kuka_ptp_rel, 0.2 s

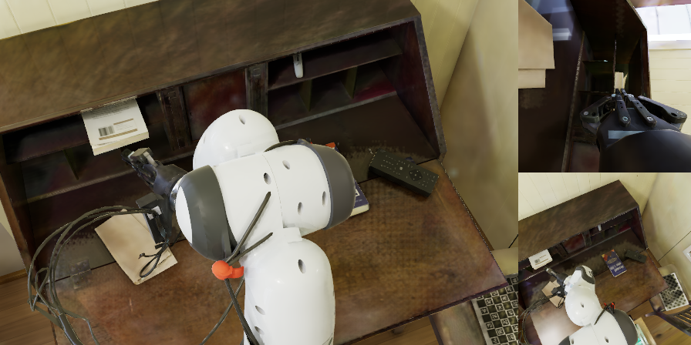R joints -18 23 18 -134 141 120 -81, 651 123 148, 84 53 -12, 10 6 99, 8. Camera -158 84 1198, 53 -17 -83, -32 -95 -1

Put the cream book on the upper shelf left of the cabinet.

PTP_REL {A1 0.03, A2 -0.07, A3 -0.07, A4 -0.09, A5 -0.01, A6 -0.07, A7 0.01}
GRIP(7.5)
